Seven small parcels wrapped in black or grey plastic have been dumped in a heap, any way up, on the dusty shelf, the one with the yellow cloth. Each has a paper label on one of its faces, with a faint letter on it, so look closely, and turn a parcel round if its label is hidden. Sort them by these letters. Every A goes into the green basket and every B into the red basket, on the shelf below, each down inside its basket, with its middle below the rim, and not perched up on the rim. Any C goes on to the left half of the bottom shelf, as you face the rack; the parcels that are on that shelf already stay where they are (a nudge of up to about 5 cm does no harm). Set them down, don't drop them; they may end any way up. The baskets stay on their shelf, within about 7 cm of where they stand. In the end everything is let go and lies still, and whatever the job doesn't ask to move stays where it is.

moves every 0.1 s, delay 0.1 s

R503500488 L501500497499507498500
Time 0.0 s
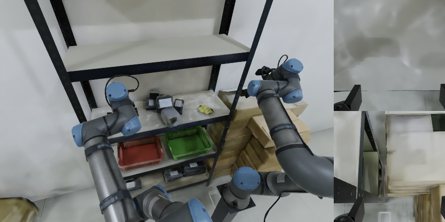C540 R627649467486587547596501528087 L440653414486589544596501529087

R505500476 L501500493498514496500
R494500462501500504500 L502499489499525492500
R481499459503499507500 L503499486501530490500
R459499460505498513500 L504498486506532488500
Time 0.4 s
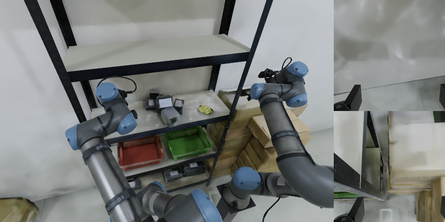C540 R625649455482586548596504528087 L441654411506590544600492502087

R446498465506496517500 L504497487509531487500
R435497473506494520500 L503496489514527487500
R433496477506492520500 L503495490517525487500
R431495482507488518500 L503494491521521488500
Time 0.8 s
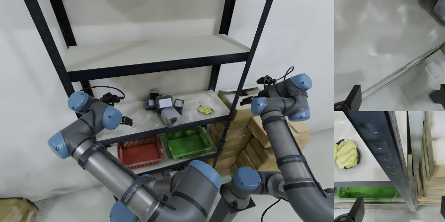C540 R604648444460575552591524535087 L443653406537579549591479465087

R430494483508485517500 L502493492524519488500
R430493488512480514500 L501492493527515488500
R430494492514477511500 L500491493529512489500
R434494499520474506500 L500490494530509490500
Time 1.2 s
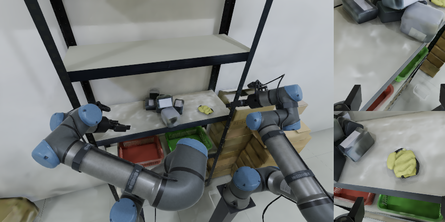C540 R578646439435558549574533559087 L444650403559553561578483439087

R437494503523474503500 L499489494531506491500
R445495507526477501500 L499490495526504493500
R450495508525479500500 L498491496520502495500
R463496507520485500500 L499495498510501497500
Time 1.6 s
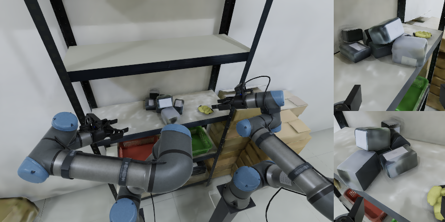C540 R557643441420542542551512585087 L444646401567524570573498431087

R472498505516489500500 L499498499504500499500
R487499502508495500500
R495500502503498500500
hold
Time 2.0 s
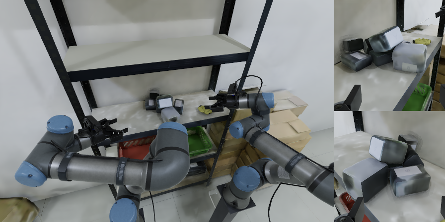C540 R550643442416537539542500591087 L443646401567521571573500431087

hold
hold
hold
R489501504499497498500 L491500491500501498500
R478504509497494496500 L482499481499503497500
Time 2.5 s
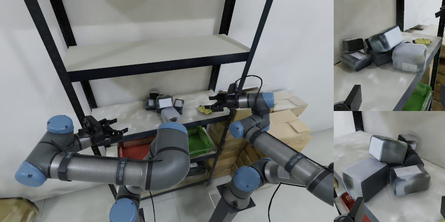C540 R549643442415537539542500591087 L443646400568521571572500431087

R460507517495490493500 L467497465500505495500
R451508521494488492500 L460496457501506494500
R442508525494486492500 L453496450503505493500
R441508527493486492500 L453495449503504494500
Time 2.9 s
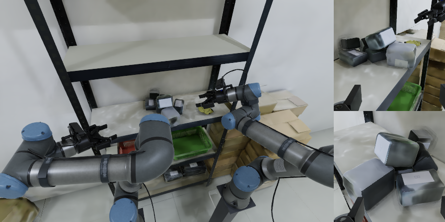C540 R532645449415547523528503596087 L429645386574515566567495426087

R441504531489484494500 L451495447505503494500
R444500534485481496500 L451495447506503494500
R458491536482482500500 L451496447507502495500
R471485535480484502500 L452495447507501495500
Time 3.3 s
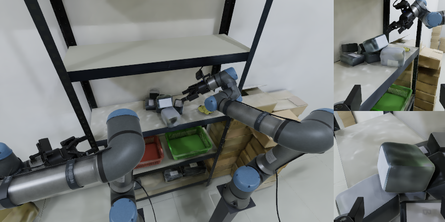C540 R512645461416554495507519598087 L412643366577505564564496423087

R486484527483490503500 L454496449507500496500
R492487520487493502500 L456496451507500495500
R498493509494497501500 L466498462506500497500
R499497504497499500500 L474498471504499497500
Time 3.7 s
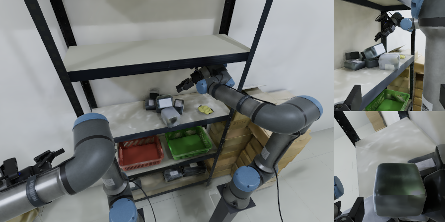C540 R508640469416549477496536593087 L396642348577495564564499423087

L487499486
L494499494
hold
hold
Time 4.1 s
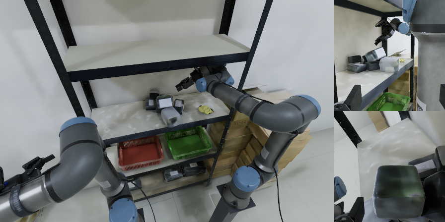C540 R508640469416549477496537593087 L393642344576493564565499424087

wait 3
R494507497
R488515494
R485519492
R486519493
R488516494
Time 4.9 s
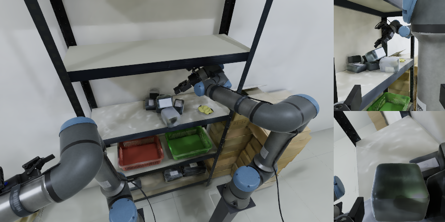C540 R503645467416549478496536593087 L393642344576493564565499424087

R489514495
R492511496
R493510497
R494508498
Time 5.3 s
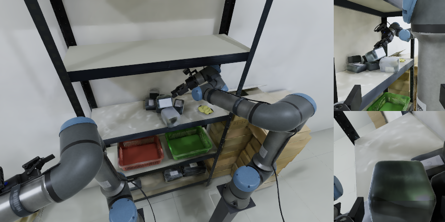C540 R500650465416549478496536593087 L393642344576493564565499424087

R495507498
R497504499
R499503500
hold
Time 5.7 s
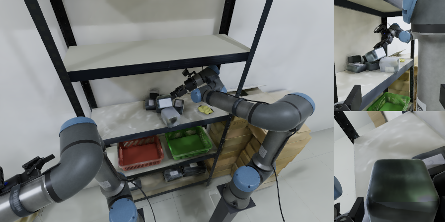C540 R499651464416549478496537593087 L393642344576493564565499424087

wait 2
R496504499
R494507497
R495506497500499500460
R498503499500499500460
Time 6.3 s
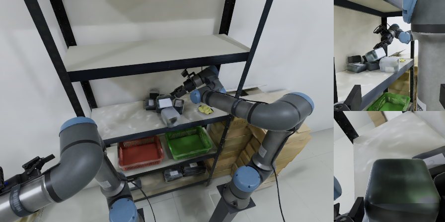C540 R498653464416549477496536593087 L393642344576493564565499424087

R499500500500500500460
hold
hold
hold
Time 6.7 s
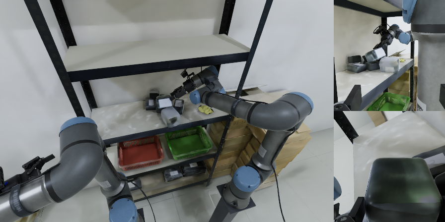C540 R497653464416549477496536593086 L393642344576493565565499424087

hold
R502490497
R504481495
R503469479492502501490
R501466465485504501490
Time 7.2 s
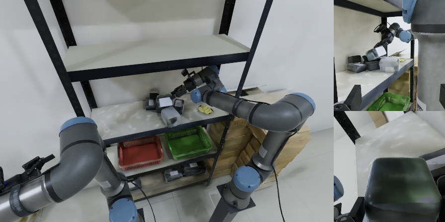C540 R498648461416548477497538592086 L393642344576493565565499424087

R499471445473507498490
R498481437468508495490
R497493435465509491490
R498500438467509489490
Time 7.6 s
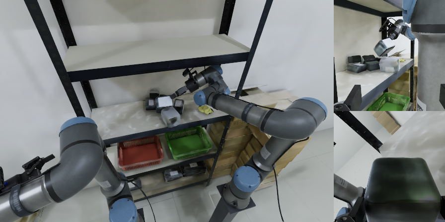C540 R498640440416543468508570571086 L393642344576493565565499424087

R500510442470509486490
R501516444473510484490
R502530450479512482490
R503540455485513480490
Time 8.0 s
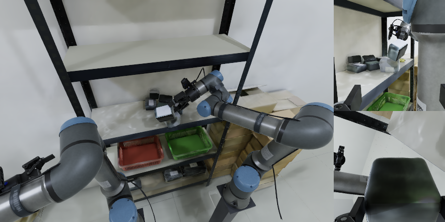C540 R499646419420547463532586540086 L393642344576493565565499424087

R506553468495514480490
R507558478503513481490
R509566489510513482490
R510569494514513483490
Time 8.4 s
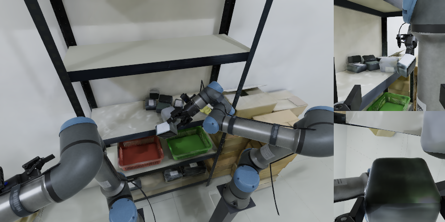C540 R501667409429566476559574532086 L393642344576493565565499424087

R511572503518513484490
R511572509521513484490
R510571519524514485490
R510569524526515485490
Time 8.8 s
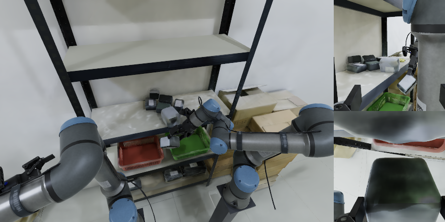C540 R505694412444582507578550537086 L393642344576493565565499424087

R511567531527515486490
R513565533528515485490
R515563538529513484490
R517560539530511482490
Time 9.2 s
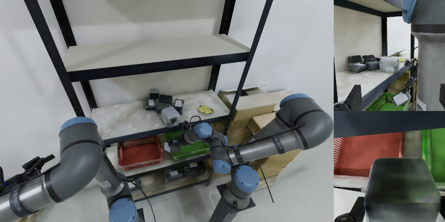C540 R510719424464581546592521534086 L393642344576493565565499424087

R520557543528508480490
R521553544527506479490
R521548550519504481490
R521545553512503483490
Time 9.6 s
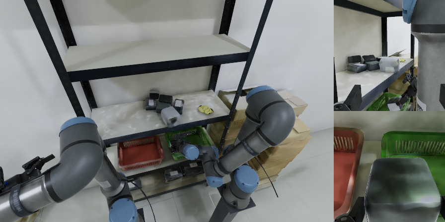C540 R517739441488566574595486527086 L393642344576493565565499424087

R515541560500503493490
R507538562493503501490
R500532558489501509490
R497528551489498511490
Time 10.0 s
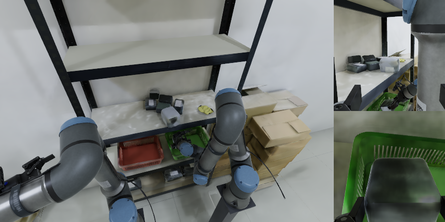C540 R520753463493570571596484525086 L393642344576493565565499424087

R496523539491497511490
R496521532493497510490
R497519517496498506490
R499519508498499503490
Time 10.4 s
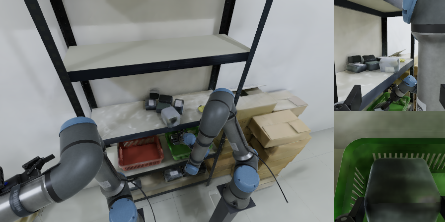C540 R519761475481575563595499530086 L393642344576493565565499424087

R499516501
R499514501
R499507501
R500503501
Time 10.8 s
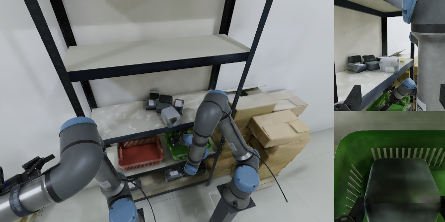C540 R519767475481576562595499530086 L393642344576493565565499424087

hold
hold
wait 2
R499499500500500501514
hold
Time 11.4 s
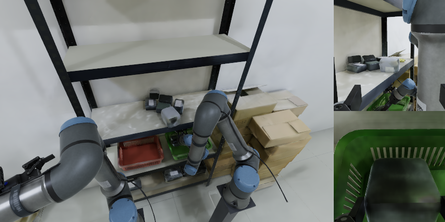C540 R519766475481576563595500530086 L393642344576493565565499424087

R501494496
R503489493
R504482489
R503480489
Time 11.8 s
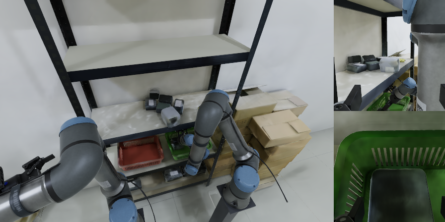C540 R520763473480576562595500530087 L393642344576493565565499424087

R502486492
R501494497
hold
hold
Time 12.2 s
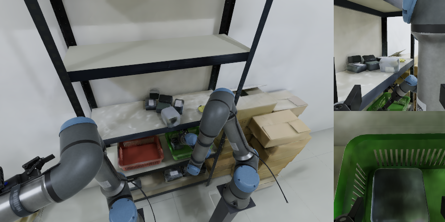C540 R520760471480576563595500530087 L393642344576493565565499424087

R501494488502501496500
R501487476504503493500
R500475457509503489500
R500468448512502488500
R496458442513500492500
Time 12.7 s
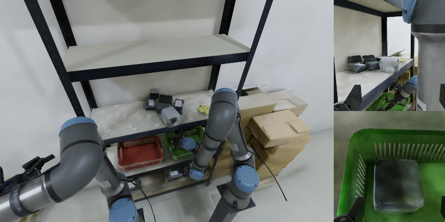C540 R521752458492571570595486526087 L393642344576493565565499424087

R493452445512499498500
R488446454504499505500
R486444461497499509500
R485439468489499510500
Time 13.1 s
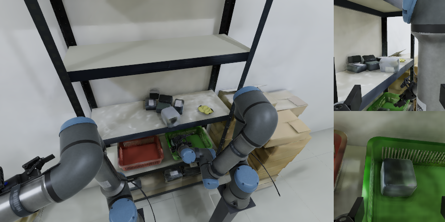C540 R518734441489566575596486526087 L393642344576493565565499424087

R486436469486498509500
R488431471482498507500
R490431472481498505500
R493429476483498503500
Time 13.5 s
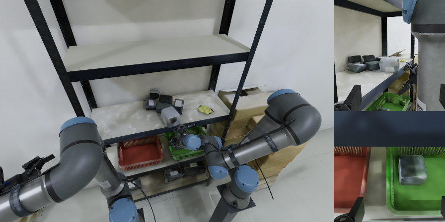C540 R513709429481578559596501529087 L393642344576493565565499424087

R494430479485497501500
R495428486489494499500
R495427492492492498500
R496426500496491497500
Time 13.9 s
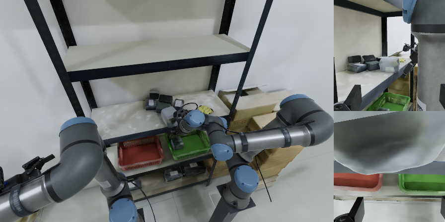C540 R511683423479587545594505535087 L393642344576493565565499424087

R496426504497491497500
R495430512500492497500
R494434517502493498500
R495450517503495498500
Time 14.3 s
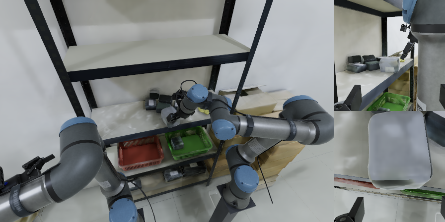C540 R509657427477588542590502545087 L393642344576493565565499424087

R496462514502496499500
R498482507
R499492503
hold
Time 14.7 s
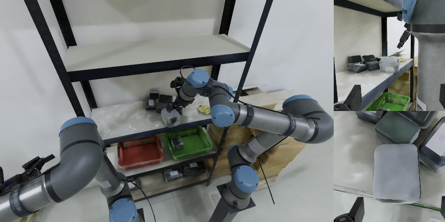C540 R508647430477587543588500548087 L393642344576493565565499424087

hold
R497510505
R493521509
R492528512
R492526512
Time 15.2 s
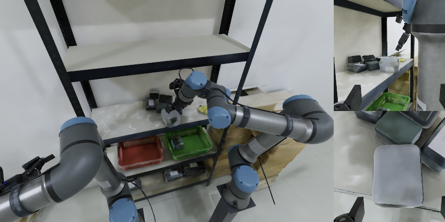C540 R506653433476587543588500548087 L393642344576493565565499424087

R494521511
R495518509
R497514506
R498512505
